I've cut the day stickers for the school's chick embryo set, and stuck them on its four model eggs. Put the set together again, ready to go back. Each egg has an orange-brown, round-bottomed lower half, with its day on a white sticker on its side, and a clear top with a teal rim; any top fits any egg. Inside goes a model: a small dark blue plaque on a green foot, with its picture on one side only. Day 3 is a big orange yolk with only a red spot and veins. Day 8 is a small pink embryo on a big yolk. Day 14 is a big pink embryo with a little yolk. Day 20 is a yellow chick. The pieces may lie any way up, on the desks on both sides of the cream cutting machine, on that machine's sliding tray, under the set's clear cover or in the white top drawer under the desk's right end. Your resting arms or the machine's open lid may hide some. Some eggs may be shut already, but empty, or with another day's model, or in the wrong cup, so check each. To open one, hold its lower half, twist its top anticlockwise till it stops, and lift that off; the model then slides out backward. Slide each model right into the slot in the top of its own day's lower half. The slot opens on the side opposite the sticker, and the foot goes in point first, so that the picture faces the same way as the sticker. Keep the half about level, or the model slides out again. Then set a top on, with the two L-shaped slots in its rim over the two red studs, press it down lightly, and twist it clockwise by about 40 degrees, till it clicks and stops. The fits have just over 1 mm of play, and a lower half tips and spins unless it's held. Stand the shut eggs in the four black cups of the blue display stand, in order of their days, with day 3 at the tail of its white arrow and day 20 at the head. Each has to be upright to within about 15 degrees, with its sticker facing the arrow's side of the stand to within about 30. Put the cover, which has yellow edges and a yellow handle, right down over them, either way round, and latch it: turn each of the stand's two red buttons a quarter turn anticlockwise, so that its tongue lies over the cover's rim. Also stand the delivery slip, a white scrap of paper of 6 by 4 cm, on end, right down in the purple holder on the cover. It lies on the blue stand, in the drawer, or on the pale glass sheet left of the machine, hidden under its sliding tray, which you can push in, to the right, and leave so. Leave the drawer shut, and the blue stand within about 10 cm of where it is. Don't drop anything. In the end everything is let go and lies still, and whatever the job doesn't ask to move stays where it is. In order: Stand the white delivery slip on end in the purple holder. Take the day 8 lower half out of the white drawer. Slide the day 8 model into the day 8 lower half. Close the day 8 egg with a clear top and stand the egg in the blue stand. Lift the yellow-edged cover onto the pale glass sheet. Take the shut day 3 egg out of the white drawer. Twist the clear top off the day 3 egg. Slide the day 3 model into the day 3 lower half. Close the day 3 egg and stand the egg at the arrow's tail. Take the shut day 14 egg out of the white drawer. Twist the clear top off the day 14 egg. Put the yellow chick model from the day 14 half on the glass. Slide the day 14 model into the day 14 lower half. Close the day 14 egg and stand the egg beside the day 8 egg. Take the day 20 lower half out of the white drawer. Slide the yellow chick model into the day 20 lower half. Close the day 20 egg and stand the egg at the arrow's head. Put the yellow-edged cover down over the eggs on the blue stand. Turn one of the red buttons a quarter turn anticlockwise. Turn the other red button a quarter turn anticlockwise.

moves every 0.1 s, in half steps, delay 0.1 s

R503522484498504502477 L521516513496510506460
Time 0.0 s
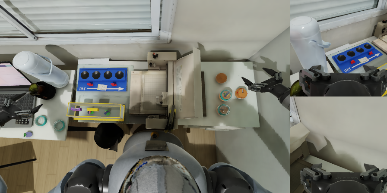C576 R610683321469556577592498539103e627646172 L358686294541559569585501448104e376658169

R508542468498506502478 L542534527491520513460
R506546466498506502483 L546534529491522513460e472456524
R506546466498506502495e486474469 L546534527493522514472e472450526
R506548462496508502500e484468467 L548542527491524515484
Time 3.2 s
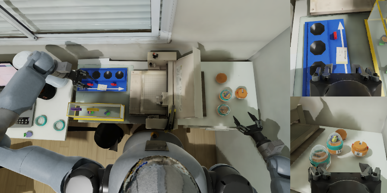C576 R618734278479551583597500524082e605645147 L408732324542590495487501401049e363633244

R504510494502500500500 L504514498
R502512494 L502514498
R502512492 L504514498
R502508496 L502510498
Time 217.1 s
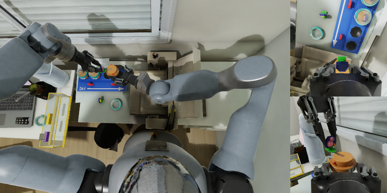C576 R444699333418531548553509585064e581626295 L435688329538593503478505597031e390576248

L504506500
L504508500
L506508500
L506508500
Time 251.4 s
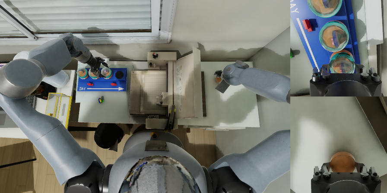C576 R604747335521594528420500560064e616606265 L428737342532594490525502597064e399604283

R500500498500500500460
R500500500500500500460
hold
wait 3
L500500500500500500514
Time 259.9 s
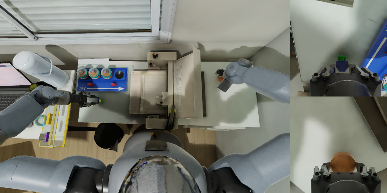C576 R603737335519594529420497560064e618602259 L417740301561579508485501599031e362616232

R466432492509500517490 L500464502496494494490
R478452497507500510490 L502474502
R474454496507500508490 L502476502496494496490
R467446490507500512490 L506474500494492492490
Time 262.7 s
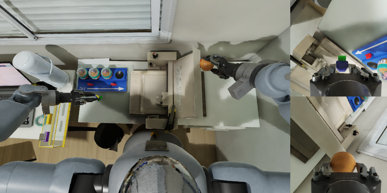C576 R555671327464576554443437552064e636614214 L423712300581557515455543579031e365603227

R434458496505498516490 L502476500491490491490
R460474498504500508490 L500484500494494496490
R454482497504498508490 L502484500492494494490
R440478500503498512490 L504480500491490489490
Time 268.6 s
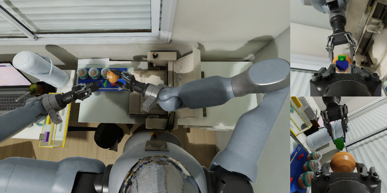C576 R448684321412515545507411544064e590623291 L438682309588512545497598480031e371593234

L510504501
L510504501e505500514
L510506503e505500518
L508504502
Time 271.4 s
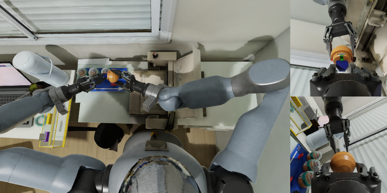C576 R449684321412515545507411544064e590623291 L442685320588512545497598479031e373595245

L500500502500500500540
L500500502500500500540
L500502502500500500540
R502502504 L498504500500500500527
R502502504 L500502500500500500514
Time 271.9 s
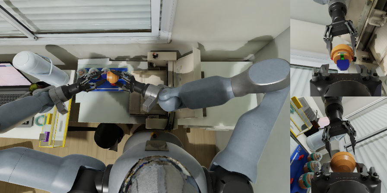C576 R448684320412515545507411545064e590623291 L442685320588512545497598479071e373595245

R502500504 L500500498500500500506
hold
hold
hold
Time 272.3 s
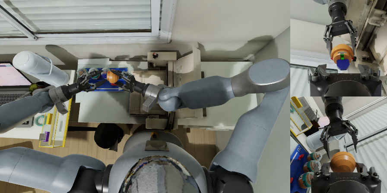C576 R448684320412515545507411544064e590623291 L442685320588512545497598479080e373595245

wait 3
L473498486500502502500
L448496473500502504500
L455498485
L455506483501500510500
L446510473503504518500
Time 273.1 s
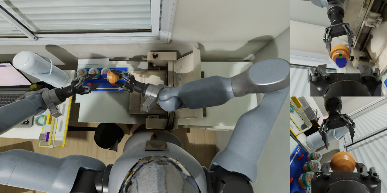C576 R448684320412515545507411544064e590623291 L434685315589514544494598479080e373593242

L430514470503504522500
L455506485503502512500e497490476
L455510483501502514500e494496474
L446514473503504518500
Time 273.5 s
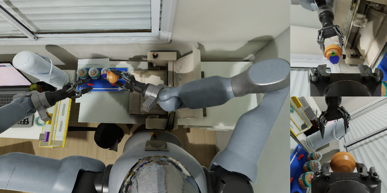C576 R448684320412515545507411544064e590623291 L425687310588524542483597481080e374590239

L432518470503504522500
L457510483501502512500
L455508483503504514500
L443510475505506518500
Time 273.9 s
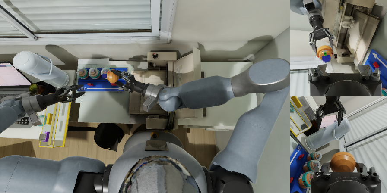C576 R448684320412515545507411544064e590623291 L415690304586533539471594483080e375588236

L430512472505504522500e503486476
L455506483501502514500e497494476
L455504483503502514500
L443506475503504520500
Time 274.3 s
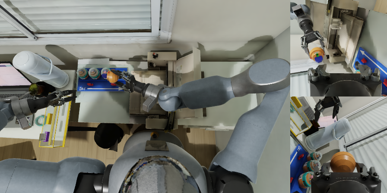C576 R448684320412515545507411544064e590623291 L405692299583542537460591486080e375586232

L428508470505504524500
L453502483503502514500e501494478
L453502481503502514500e498496474
L441500476505504518500
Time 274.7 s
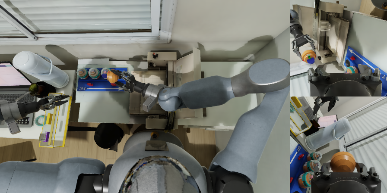C576 R448684320412515545507411544064e590623291 L395693293578552536448585489080e377583230

L428500472505504524500
L453498483503502516500
L453502483503502516500e500496474
L441508474505504520500e496500468
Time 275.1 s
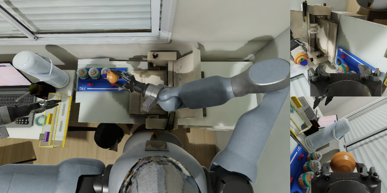C576 R448684320412515545507411544064e590623291 L384694288572560535438578493080e378581227

L427508474507504522500
L453504483503502514500
L453508485503502516500
L441514478505504522500e499500478
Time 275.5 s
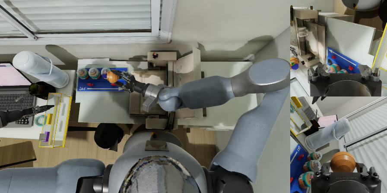C576 R448684320412515545507411544064e590623291 L373696283564568535428569498080e378580222

L430518472504504526500e498500474
L457508487503502514500
L459514485503502514500
L445524481505504520500
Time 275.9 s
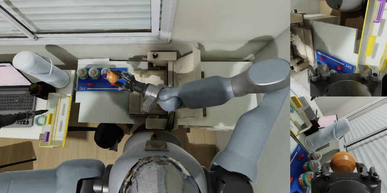C576 R448684320412515545507411544064e590623291 L363699279556575535420559501080e378580219

L433530474503504524500
L435532476502504526500
L435536478504504526500
L441534478505504524500
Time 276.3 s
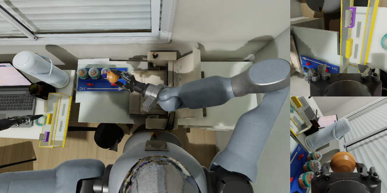C576 R448684320412515545507411544064e590623291 L349706274541584536410542506080e377581219

L443538479503504524500
L441540480500506526500
L449538481501506522500
L451540481501504524500
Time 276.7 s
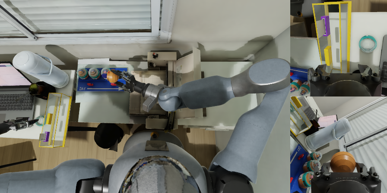C576 R448684320412515545507411544064e590623291 L339713271529589536404528510080e376582218

L445546481500504526500
L459544483499506522500
L467546486499506520500
L472544492499504520500
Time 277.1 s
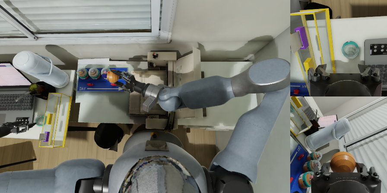C576 R448684320412515545507411544064e590623291 L329721267514592535401510514080e375584219

L482544493497504516500e493512524
L488534497497504512500e495510524
L494520500498502506500
L500518502
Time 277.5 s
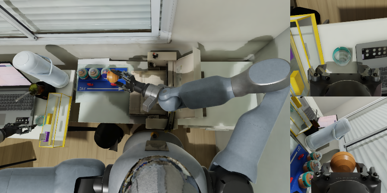C576 R448684320412515545507411544064e590623291 L325729266505594534401500516080e373586222

L500518506
L500518506
L496514506
L496512504
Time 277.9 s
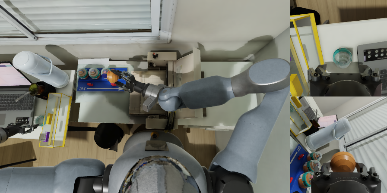C576 R448684320412515545507411544064e590623291 L325732267505594534401500516080e372588223

L496512504
L496512504
L498512504
L498506504
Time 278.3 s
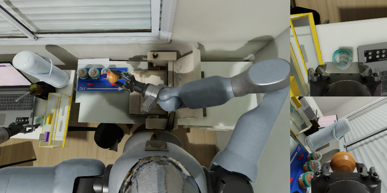C576 R448684320412515545507411544064e590623291 L325735267505594534401500516080e371590223

L496502502
L496500502
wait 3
L496504502
L498510502
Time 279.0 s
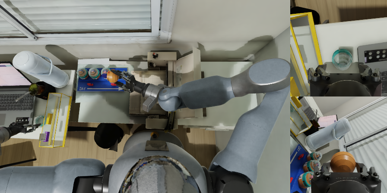C576 R448684320412515545507411544064e590623291 L325735268505594533401500516080e371591223

L500512502
L500512502
L498512504
L498512502502498500500
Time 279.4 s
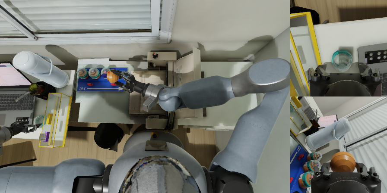C576 R448684320412515545507411544064e590623291 L325738268505594533401500516080e370593223

L498512502
L498512502
L498512504
L498508504
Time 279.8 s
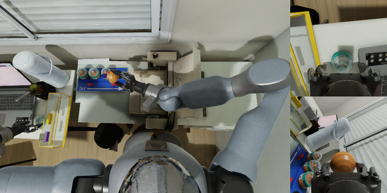C576 R448684320412515545507411544064e590623291 L325740268505594534401500515080e368595223

L500508504
L500510504
L502512504
L500512504
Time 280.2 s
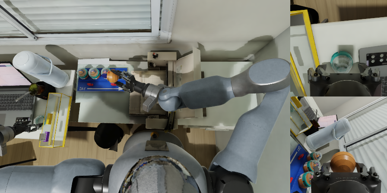C576 R448684320412515545507411544064e590623291 L325742269505594534401500515080e368596223

L500512506
L500510506
L500510504
L498508502
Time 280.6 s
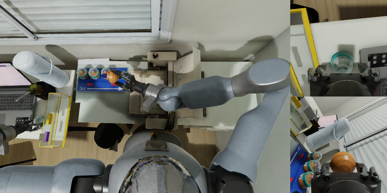C576 R448684320412515545507411544064e590623291 L325745270505594534401500515080e367598223

L500508504
L500510504
L500512506
L500512504
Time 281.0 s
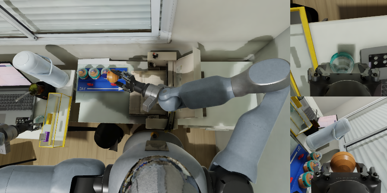C576 R448684320412515545507411544064e590623291 L325747271505594534401500515080e366600223

L500510506
L500510504
L500512504
L498508504
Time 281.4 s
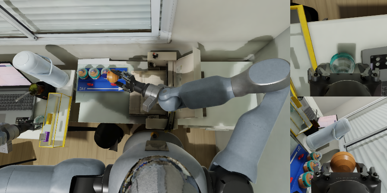C576 R448684320412515545507411544064e590623291 L325749272505594534401500515080e365602223

hold
hold
hold
hold
L500500500500500500460
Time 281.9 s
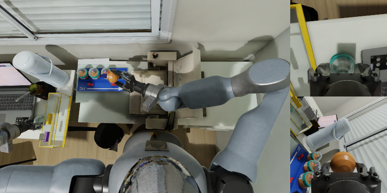C576 R448684320412515545507411544064e590623291 L325750272505594534401500515080e365603223

L500500500500500500460
L500500500500500500460
L500500500500500500460
L500500500500500500460
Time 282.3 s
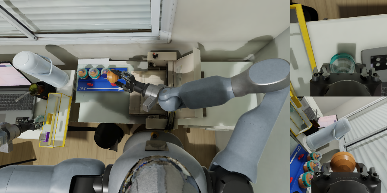C576 R448684320412515545507411544064e590623291 L325750272505594534401500515064e365602223

L500500500500500500460
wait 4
R496486500492498507490 L502470500
R490472499485496513490 L502440500
R492478502489498509490 L498450502
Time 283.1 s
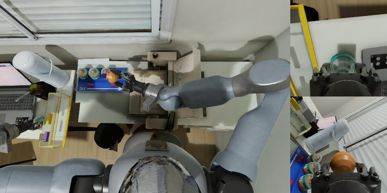C576 R448682320411514543510413548064e590623291 L325746272505594534401500515064e366600223

R494486500492498506490 L510454505508500496490
R492484498488496507490 L522444505512500493490
R492478500487496509490 L515424509514500495490
R496484500492496506490 L512452507510500497490e518468503
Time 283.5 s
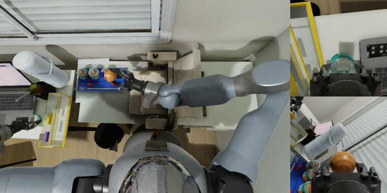C576 R446679320409512540514418555064e592623290 L327735273507592540401501516064e370592222

R496486500492496506490 L516456507510500495490e518472503
R492482500490496507490 L526444508510502493490
R490478501487496509490 L521428513512502493490
R494486500492496506490 L515454509510500495490
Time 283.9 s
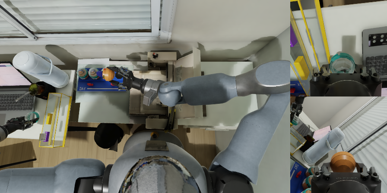C576 R445675320408510537516422561064e593623289 L330723275511588546401504517064e374586221

R496488500490496505490 L517456509508498493490
R494486498486496507490 L525442512511500491490
R490480499486494507490 L523426517513500491490
R494488500492496506490 L515454509508500493490
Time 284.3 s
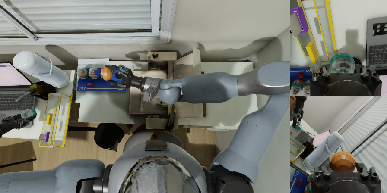C576 R444672320406509533517429568064e594624289 L334713278516584552402508517064e377581218

R494486502492496506490 L519456509508498493490e516482497
R492486498488494507490 L527444514509498489490e520476495
R488482497486494507490 L529432516511500489490
R494490500490496505490 L519458511506500492490
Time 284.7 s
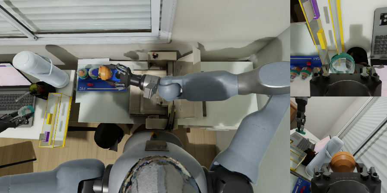C576 R442669319405508529517435574064e594624289 L339702281521579558402514518064e381576216

R490490497490494505490 L523460511505498490490
R488492495486494505490 L535450518507498484490
R484486497484492507490 L541436525509500485490
R488490493490494505490 L527458518507500490490
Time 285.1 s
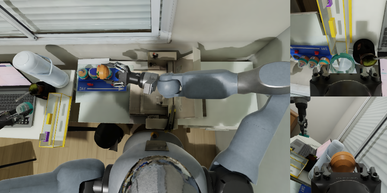C576 R440667319403507525517443580064e594624289 L345693283527574561404521517064e384573213

R488492495490494505490 L529460520505500488490
R485492491484492505490 L543454523503500482490
R480490493482490505490 L548442529505500482490
R486494495490494505490 L531462520505500488490
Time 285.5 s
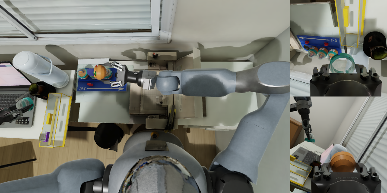C576 R438665318402505519514452587064e593626290 L352684287535570563406530518064e386571211

R486496495488494505490e496518504 L535468520503500486490
R483498491482490505490 L549462525501498480490
R481492491482488507490 L558452532501500478490
R486496495488494503490 L537468520501500486490
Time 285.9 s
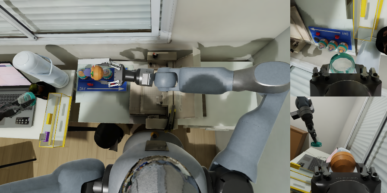C576 R435664317401503512510463593064e592628291 L361676292543564564411543517064e388569210

R486500495486492503490 L539472520501500486490
R481498489482488505490 L553468523499500480490
R479498491480488505490 L564460528497500476490
R486498493488492503490 L539476516497500484490
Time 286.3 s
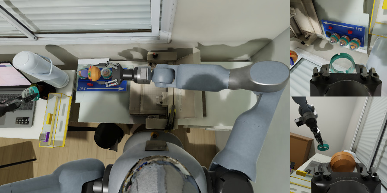C576 R432664316400502506505473596064e589630292 L369670296550559563416552517064e389568210

R486502493486492503490 L543480517497502484490e495506482
R483506489480488503490 L557478521495500478490e491510477
R481506489480486503490 L565474524497502476490
R484508493478486503490 L567482520495502476490
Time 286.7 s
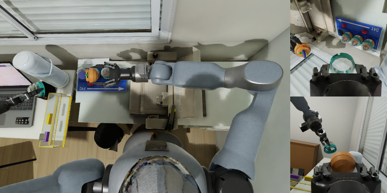C576 R429664314400501498498485599064e587633293 L378666300558554561424564515064e388569209

R486514493474486502490 L571488520492502471490
R488514495480488503490 L561494516493502478490e483516487
R490518495480486501490 L561498514493502478490e477522483
R492520494474484500490 L569496514492502473490
